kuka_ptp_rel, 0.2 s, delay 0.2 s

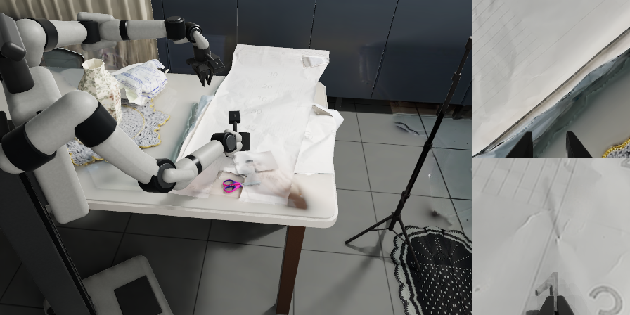R joints -26 8 -33 -68 0 23 -39, 583 40 20, 35 68 -65, 89 -45 1, 1. L joints -56 40 -43 -92 -16 38 -89, 541 173 217, 0 -14 -99, -100 -7 1, 17. Camera 23 -939 985, 37 64 -68, 87 -50 0

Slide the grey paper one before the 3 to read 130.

R: PTP_REL {A1 0.27, A2 0.18, A3 -0.04, A4 -0.42, A5 0.18, A6 0.27, A7 0.44}
R: GRIP(16.3)
L: GRIP(17.8)
